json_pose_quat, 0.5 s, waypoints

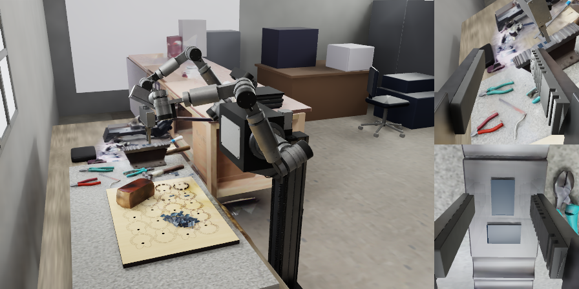R 452 -463 139, 0 1 -100, -6 100 1, 34. L 522 -56 438, 0 -94 -34, -86 17 -47, 28. Base. Head 0 51. Camera 795 1514 835, -33 -88 -34, -94 35 0
{"right": {"position": [0.452, -0.463, 0.139], "rotation": [0.002, 0.032, -0.999, -0.004], "gripper": 0.034}, "left": {"position": [0.522, -0.056, 0.438], "rotation": [0.288, 0.408, -0.710, 0.496], "gripper": 0.028}, "base": [0.000, 0.000, 0.000], "head": [0.000, 0.899]}

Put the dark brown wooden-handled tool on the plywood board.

{"right": {"position": [0.454, -0.463, 0.183], "rotation": [0.001, 0.033, -0.999, -0.003], "gripper": 0.044}, "left": {"gripper": 0.026}, "head": [0.000, 0.897]}
